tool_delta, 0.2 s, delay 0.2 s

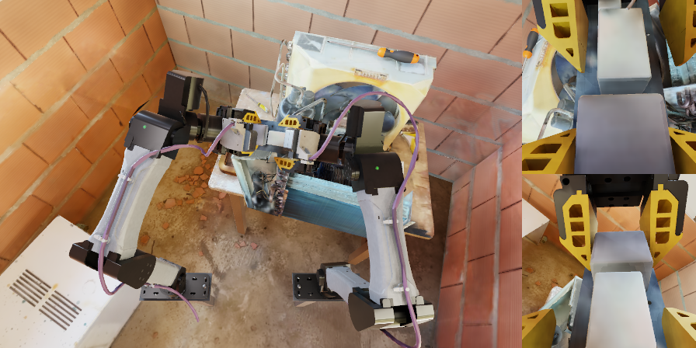R 50 514 356, -88 30 36, 12 -60 79, 65. L -10 515 379, 86 46 22, -14 63 -77, 45. Camera 916, 1 88 47, 100 -1 0

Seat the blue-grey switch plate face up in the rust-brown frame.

R502507500496499496501 L500500500500500500455
